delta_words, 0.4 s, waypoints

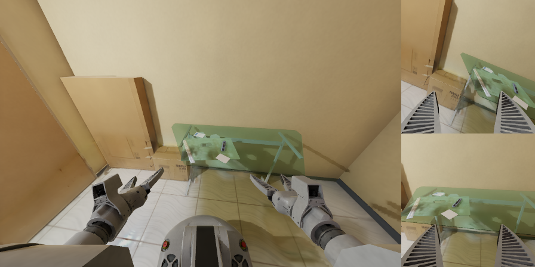R 284 414 333, -1 36 93, 100 0 1, 119. L -226 407 340, 2 33 94, 94 -32 9, 119. Base. Camera 602, 0 51 86, 100 0 0

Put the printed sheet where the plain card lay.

R right 0 tipaway 0 close 1 L right 0 B519498500
